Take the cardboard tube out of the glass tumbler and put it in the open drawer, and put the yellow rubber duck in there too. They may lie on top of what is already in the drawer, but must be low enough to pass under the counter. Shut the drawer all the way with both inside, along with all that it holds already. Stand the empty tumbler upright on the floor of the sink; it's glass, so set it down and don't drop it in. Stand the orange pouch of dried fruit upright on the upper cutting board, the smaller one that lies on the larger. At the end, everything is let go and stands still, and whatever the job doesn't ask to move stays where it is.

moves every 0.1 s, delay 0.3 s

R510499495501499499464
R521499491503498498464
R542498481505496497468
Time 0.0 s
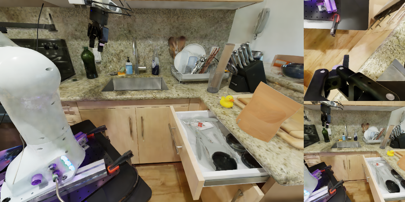C528 R431516406472596492430485570087e399441304

R559497473508494495477
R573496465510492494487
R578496460511491493500
R580496458512490492500
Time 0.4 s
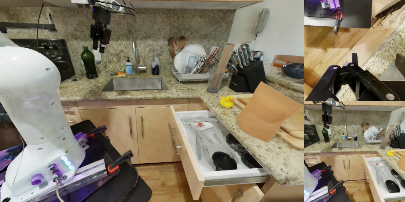C528 R434516405472596492429485569065e400441304

R580496458512490492500
R580497459512490492500
R581497459512490492500
R581498460511490492500
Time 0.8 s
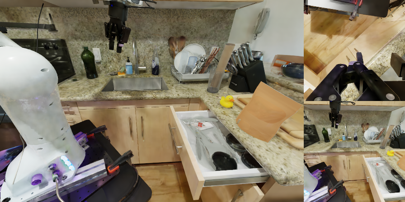C528 R461514394479598501422483561051e400442300

R582498461511489491500
R584499462510489491500
R586500462509489492500
R588501462508490492500
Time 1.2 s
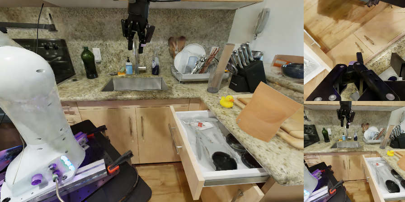C528 R484514381485598512416481551051e401442299

R589503462508490492500
R590504462508490492500
R590505464508489493500
R590506467509489493500
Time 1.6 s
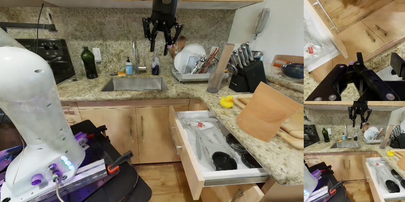C528 R508514370491597523411482541051e407441300

R591507468509489493500
R592509469509490492500
R594511468508490492500
R594513467507489491500
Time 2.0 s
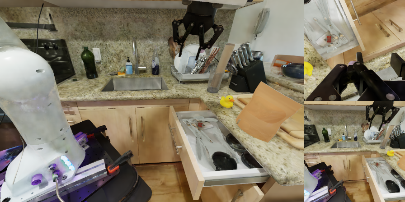C528 R529516358495595531407485533051e417439306

R594515466505488492500
R594517464504488492500
R595520462504488493500
R590521464504488494500
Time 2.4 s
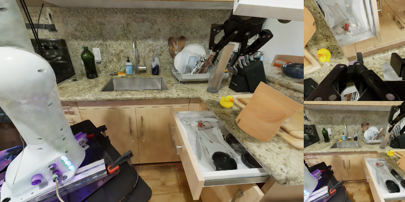C528 R556519347500589545403489523051e438440323

R584521466505487494500
R572518472505488495500
R562513477505489496500
R548507483504491497500
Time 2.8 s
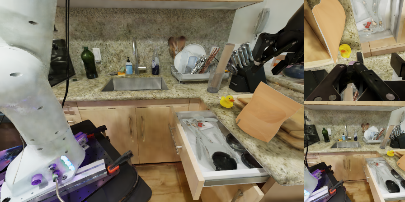C528 R578523337504586551401495516051e461451335

R538503488503492497500
R524500494502494498500
R515497498501495498500
R508495501501496499500
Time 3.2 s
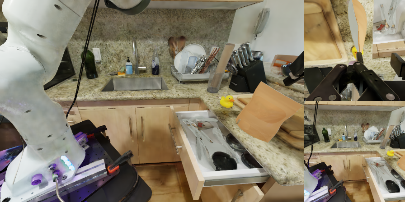C528 R598529328503583556400498508051e482469328

R505494503501497499500
R503494502
R503495501
R502496500
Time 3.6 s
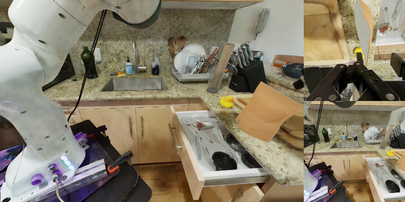C528 R602530327502583556400499505051e487475324

R501498500
hold
hold
hold
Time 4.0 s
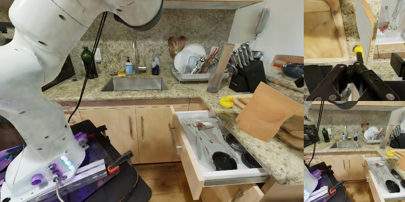C528 R602529327502582557400500503051e487476323

hold
hold
hold
R500508507
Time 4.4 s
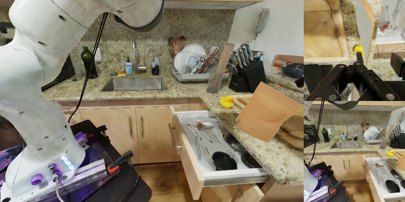C528 R603529327502582558400500503051e488477322

R501516513
R501527521
R502536527
R502538527
R500537525
R499530519
R498524513
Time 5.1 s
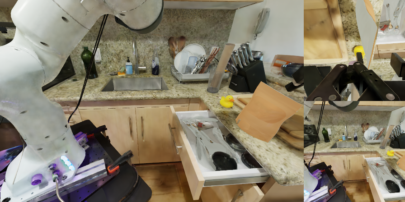C528 R603534332501582558400499503051e488478324

R498515506
R498508502499499497500
R498504499499499497500
R498503499499499497500
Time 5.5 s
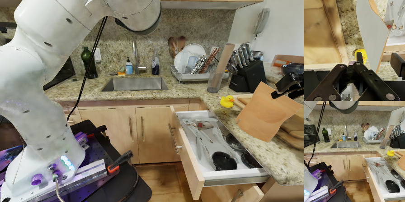C528 R604544340500582558400497504051e488478329

R498503499499499497500
R498503499499499497500
R497502499
R496501499
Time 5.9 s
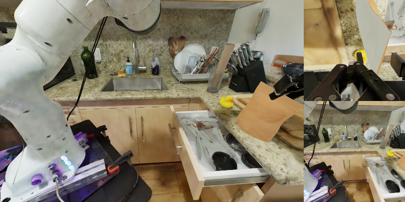C528 R604545340500582557400497504051e488478330

R496499499
R496499498
R497499498
R498500497
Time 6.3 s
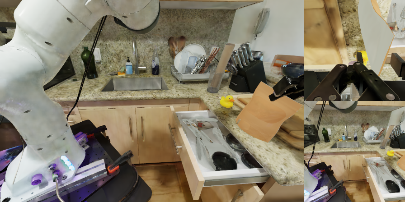C528 R604546341502582557400500503051e488478331

R499501498
R500502498
hold
hold
